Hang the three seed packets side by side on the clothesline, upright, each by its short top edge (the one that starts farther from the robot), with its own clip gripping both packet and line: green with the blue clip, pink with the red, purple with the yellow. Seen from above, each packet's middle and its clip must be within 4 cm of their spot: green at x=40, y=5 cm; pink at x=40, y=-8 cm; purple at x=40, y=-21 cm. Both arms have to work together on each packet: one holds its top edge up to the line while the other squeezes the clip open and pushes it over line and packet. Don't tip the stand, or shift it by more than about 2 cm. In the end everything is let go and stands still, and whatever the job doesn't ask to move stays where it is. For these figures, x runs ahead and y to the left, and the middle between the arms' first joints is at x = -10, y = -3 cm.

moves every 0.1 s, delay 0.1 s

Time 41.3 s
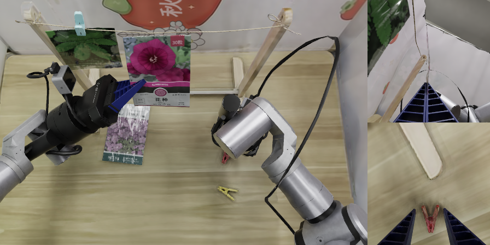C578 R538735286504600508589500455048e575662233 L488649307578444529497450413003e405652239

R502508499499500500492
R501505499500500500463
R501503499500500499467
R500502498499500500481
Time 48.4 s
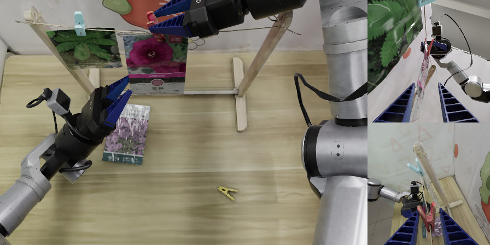C578 R492629324409541499515535593035e567618266 L478657307558432546511451414041e412664229

R498494496 L490503492500492495500
R498494496e508498498 L494500491500495497500
R498494496e508497498 L496498490499496497500
R500499499 L497499495
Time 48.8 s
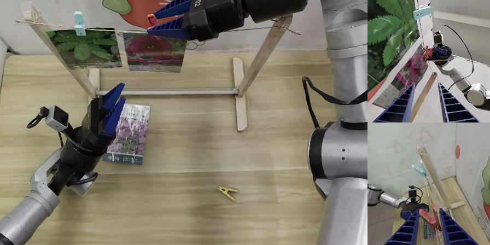C578 R492627322409541500515534593035e569618265 L476657303549429550515451414041e413668222

L498501499
R499497501 L498502502
R499497501 L498502501
R499497501 L498502501
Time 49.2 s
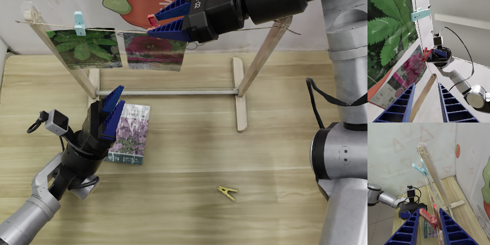C578 R492627322409541499515534593035e570618265 L476657303549429551515450415041e412669221

R499498501
hold
hold
hold
R503494499500500502511
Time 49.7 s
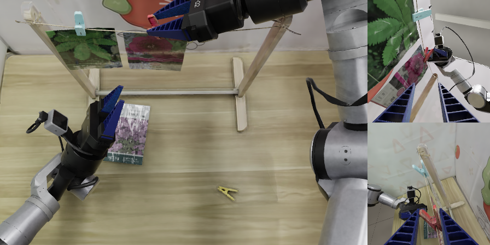C578 R492627322409540500515534593035e570618265 L475657303549429551516450415041e412669220

R506488498501501504511
R513481498501502505510
R516476497501503507505
R514480489500505498500 L498511500497499505500
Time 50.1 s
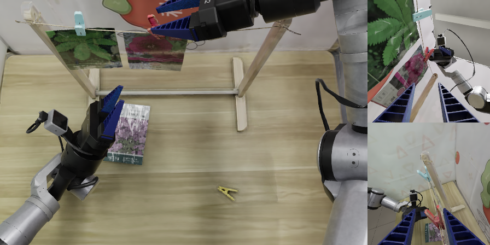C578 R496619321406533502514534593049e575617263 L475657303549429551516450415041e411668220

R512487481499506488500 L495522501494499509500
R509498470501508480500 L492539500488498515500
R508511465501511475500 L491549499484496520500
R502533464503511475493 L488553497482496522500
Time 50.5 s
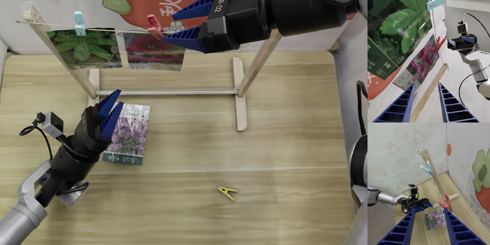C578 R501618311419556515537530588049e584614259 L472672304559450563531442425041e403666214

R497549468504512477493 L488551496482496522500
R493562472503510482488 L489546495484497521500e476488475
R490565476504509485492 L489541495485497519500
R490568480504509488489 L488535496486496517500
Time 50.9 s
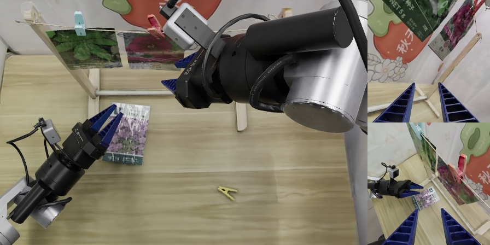C578 R499641302441574532559512580036e589615255 L467692303565487575554439442041e392661205

R487567482504507491492e491530502 L490532495487497516500
R486568484503507493489e485537503 L492529495488497515500
R486568485503508494492 L491528495488497515500
R486569485503508495489 L492526494489497514500
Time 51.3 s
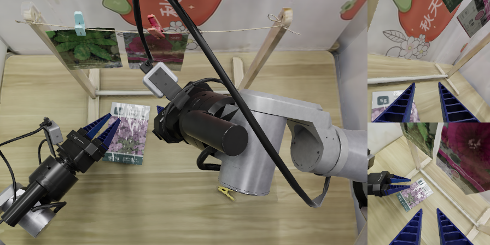C578 R494668298455577545570500571022e584627255 L462706302561517577570443457041e388659200

R486568487503508496492 L491524494489497514500
R486569488503508497490 L492524494489497514500
R487570490504509498493 L493522494490497514500
R488571490503511499489e473553472 L494522494489497514500
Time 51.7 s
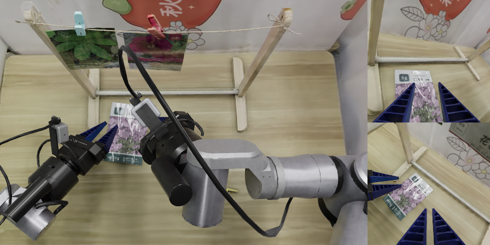C578 R488695295464574557579492561008e574646250 L458717299551542575583454469041e389660197

R487570491503512501493e472551466 L493522494489496514500
R488569493504514503500 L494521495489496514500
R489568494505515504500 L494522495488496514500
R492556496504516506500 L496518499489497513500
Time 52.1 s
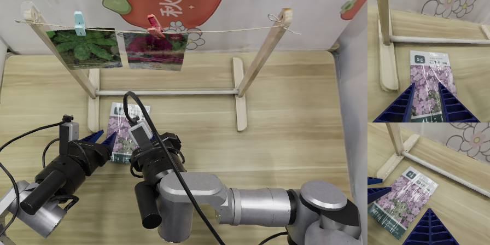C578 R482721294473567569590492542000e563663238 L454727296534565568593469482041e394664197

R495544496503515507500 L499515500491497511500
R498526499503511506500 L501511501494498507500
R501516497501507504500e491509484 L502508500496499504500
R501506499500504502500 L500504500498499502500
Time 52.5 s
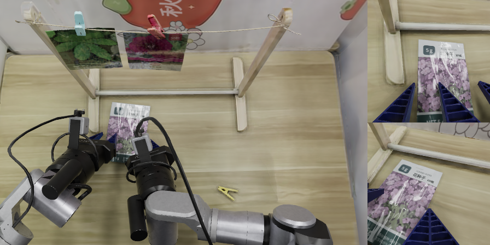C578 R480733294479561576596499527000e556670229 L454732297524575562597479488041e398666202

R500503499
hold
hold
hold
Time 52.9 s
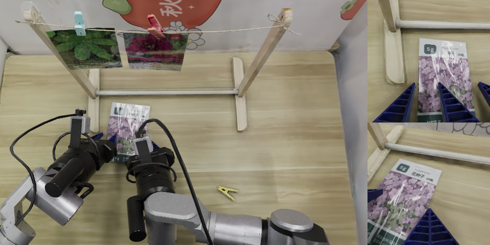C578 R480734293480562576597500525000e555671228 L454733297524575562597479488041e399667203

hold
R502501503 L502502504500501500500
R503503506 L503504508
R502505505 L503504506
R501505503 L502504501
R500505501 L501505500
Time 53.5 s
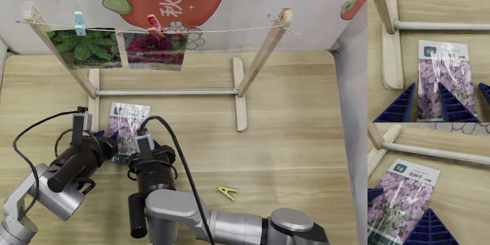C578 R481736295481562576597500525000e555671228 L454734298524575562597479488041e400667205

R499505500 L501506500
R499505500 L500505500
R499504499 L500503500
R499502499
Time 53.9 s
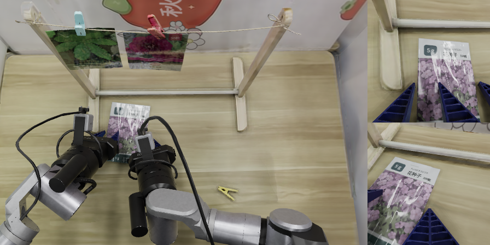C578 R481737295481562576597500525000e554671228 L455736299524575562597479488041e401667205

Re500498504 L500502499
Re500498504 L500502499
L500502499
L500502499
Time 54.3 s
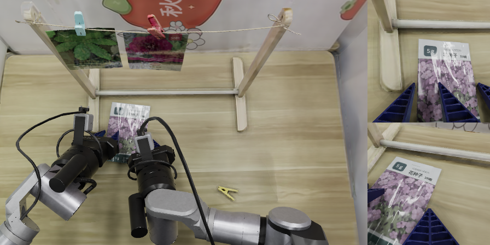C578 R480737295480562576597500525000e554671228 L455736299524575562597479488041e401667205

L500502498
L500502498
L500502498
L501501498
R500500500 L502501498
L505501498
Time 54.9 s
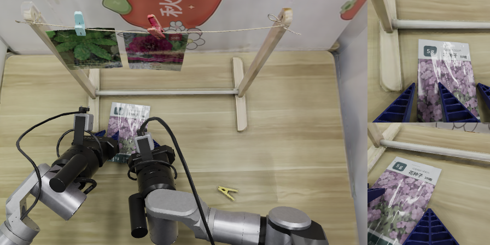C578 R480737295480562576597500525000e554671229 L455736299524575562597479487041e401668205

R499500500 L508501497
L508501497
R498500500 L507501497
R498500500 L505501498
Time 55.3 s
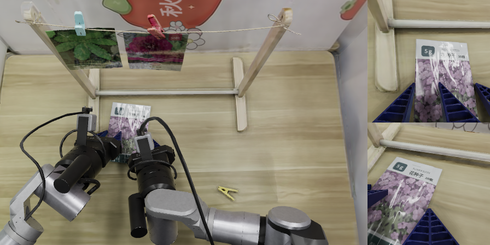C578 R480737295481562576597500525000e554671229 L456736299523575562597480488042e402668205

L504501498
R498500500 L504501497
R498500500 L504501497
R498500499 L504501498
R498500499 L504501498
R498500499 L504501497
R498500499 L504501497
R498500499 L505499498
R498500499 L506496499
R498500499 L507495499
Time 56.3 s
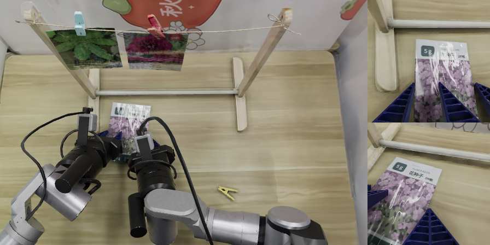C578 R481737295481562576597500525000e554671229 L456736298523575562597480488042e402668205

R498500499 L508493500500501497500
R498500499 L507492500500501491500
R497500499 L506490501499501486500
R496500499 L504491501498501480500
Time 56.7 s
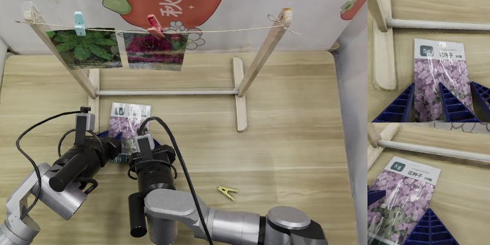C578 R481737295481562576597499525000e554671229 L457734298531574560595470488043e398665206

R496500499 L502491501498501475500
R496500498 L503491501498500475500
R495500498 L502494501499500485500
R495500498 L508496498499502489500
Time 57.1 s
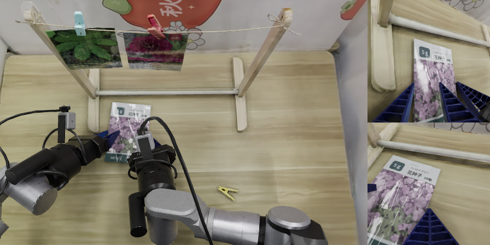C578 R481737296482562577597499524000e554671229 L456732298552563558581443490044e389658208

R495500498 L503495501499501488500
R495500498 L502492501498500486500e499499501
R495500498 L503488501498500483500e512518483
R495500498 L505483500498499485500
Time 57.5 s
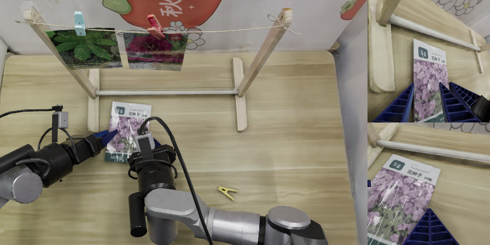C578 R482737296482562577597499524000e554671229 L456730299562554556570430490044e386654211

R494500498 L506480499498499490500
R494500498 L509480498499501494500
R494500498 L511480497500501494500
R494500497 L512480496499501492500
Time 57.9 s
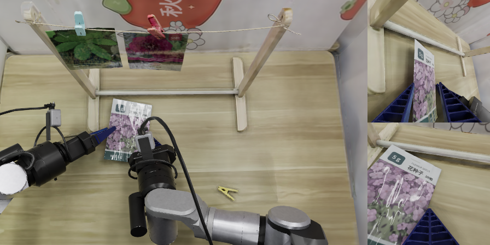C578 R482737296482562577597498524000e554671229 L458722299567548557563422492044e388657207

R494500497 L512480495498501490500
R494500498 L513482495498501488500
R494500498 L513485495498501486500
R494500497 L512488495497501485500
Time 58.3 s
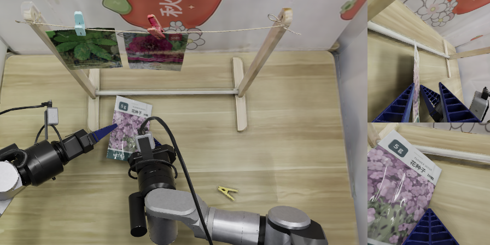C578 R482737296482562577597498524000e554671229 L461714299574537556549413493043e390659205

R494500497 L513489495497501485500
R494500497 L513492494498501489500
R494500497 L512496494498501492500
R494500497 L507506495499501497500
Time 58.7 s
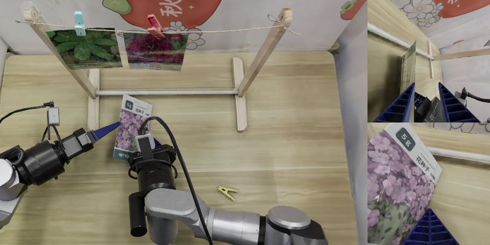C578 R481737296482562577597499524000e554671229 L466710298580526554533406495042e394663204

R495500498 L500513498
R496500498 L495517501501500508494
R496500498 L493519502502500514494
R496500498 L493519503503500516476
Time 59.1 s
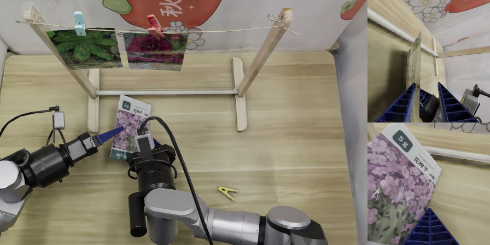C578 R481737296481562576597499525000e554671229 L465718297577533555543410495037e395664204

R496500498 L493521502503500516479
R496500498 L493514502502501510473
R496500498 L495507501501501505482
R496500498 L496503502501500502495e503503498
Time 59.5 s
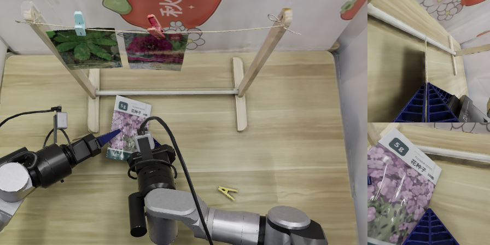C578 R481737296481562576597499525000e554671229 L462725298571544555556418493003e393662206

R496500498 Le504504497
R496500498
R496500498
R496500498
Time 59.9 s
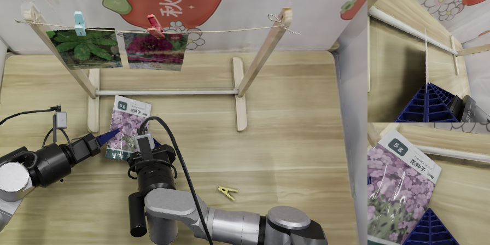C578 R481737296481562576597499525000e555670229 L462725298571544556557418492003e392661206

R496500498
R496500498
R496500498
R496500498
R497494496497501505500 L500498499499500501498
R498488493494503509500 L501495499498500502498
R508477487487508517514 L504488497498502504498
R517469481480513523506 L508482495498503505498
R529469476477518523505 L516477491500503503498
